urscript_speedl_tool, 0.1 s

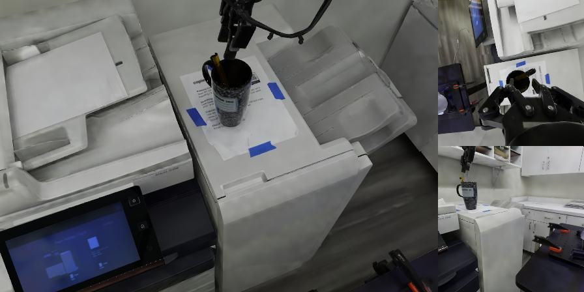R 15 562 586, -25 95 -18, -20 13 97, 54. Camera 785, 0 85 53, 100 0 0

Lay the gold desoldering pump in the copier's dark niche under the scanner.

speedl(in_tool([-0.003, 0.028, -0.002, 0.04, 0.05, 0.22]), a=5)
rq_move(101)
